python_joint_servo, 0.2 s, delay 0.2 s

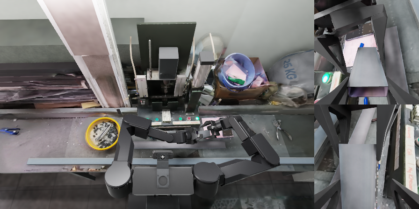R joints -55 71 61 -95 -20 77 -17, 321 -288 120, -10 74 -66, 96 25 13, 71. L joints 67 1 -97 106 42 20 -45, 298 -246 141, 27 -79 -54, -92 -6 -38, 49. Camera -89 24 1266, 48 0 -88, -1 -100 0
right.servo_j([-0.955, 1.234, 1.061, -1.653, -0.352, 1.343, -0.288])
right.gripper.move(0.071)
left.servo_j([1.164, 0.015, -1.690, 1.855, 0.732, 0.356, -0.788])
left.gripper.move(0.049)

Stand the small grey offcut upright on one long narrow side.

right.servo_j([-0.984, 1.236, 1.105, -1.652, -0.351, 1.322, -0.300])
right.gripper.move(0.072)
left.servo_j([1.470, 0.063, -1.918, 1.811, 0.333, -0.017, -0.695])
left.gripper.move(0.008)
